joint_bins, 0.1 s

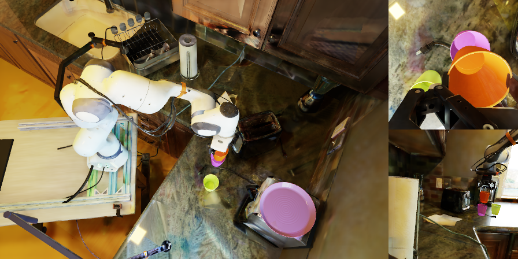R joints -26 3 18 -121 -4 126 64, 552 -88 186, 2 -4 -100, 94 34 1, 74. Camera 375 -519 1281, 5 45 -89, 100 -7 2

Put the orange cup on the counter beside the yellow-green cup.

128 128 128 128 128 128 128 97
